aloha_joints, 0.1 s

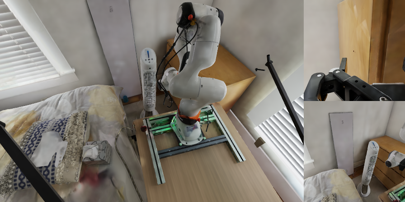R joints -23 41 19 -148 -107 92 93, 326 -238 115, 13 -95 -27, -4 26 -96, 89. Camera -357 301 958, 56 -14 -81, -24 -97 0
[-0.404, 0.712, 0.329, -2.580, -1.861, 1.598, 1.627, 1.00]

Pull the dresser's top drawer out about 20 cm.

[-0.381, 0.895, 0.260, -2.452, -1.924, 1.556, 1.681, 1.00]
